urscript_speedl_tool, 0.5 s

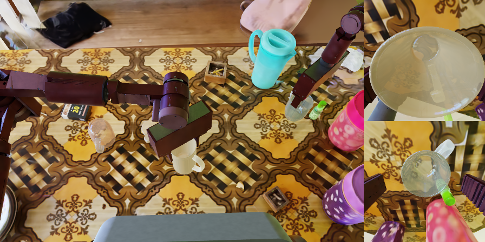R 393 771 527, -1 100 0, 75 0 66, 92. L 4 766 336, 5 100 -5, 85 -2 52, 78. Camera 898, 0 87 49, 100 0 0

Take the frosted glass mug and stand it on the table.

speedl(in_tool([0.000, 0.000, 0.000, 0.00, 0.00, 0.00]), a=5) # right
rq_move(0) # right
speedl(in_tool([0.015, 0.000, 0.011, 0.02, 0.08, 0.04]), a=5) # left
rq_move(55) # left
